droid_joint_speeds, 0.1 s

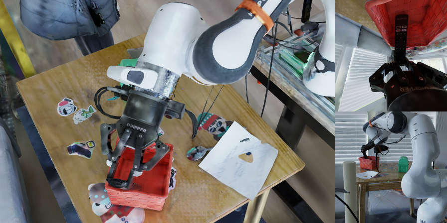R joints 0 31 11 -84 50 159 -71, 853 159 138, 68 47 -56, -60 80 -5, 33. Camera 968 502 783, -33 -53 -78, -85 53 1

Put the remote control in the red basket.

[0.00, 0.00, 0.01, 0.01, 0.01, -0.01, 0.00, 1.00]
